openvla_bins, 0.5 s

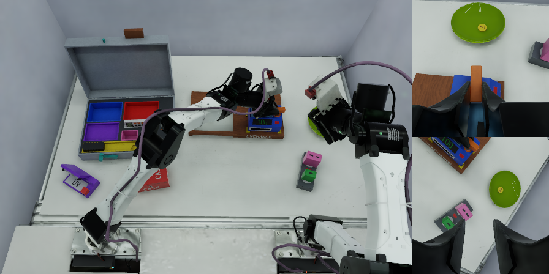R 319 -38 801, -19 -27 94, 75 -66 -3, 36. L 243 -97 1036, 96 9 27, 6 87 -50, 14. Camera 976, 0 -49 -87

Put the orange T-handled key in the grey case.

128 128 128 128 128 128 108 128 127 125 128 128 128 0
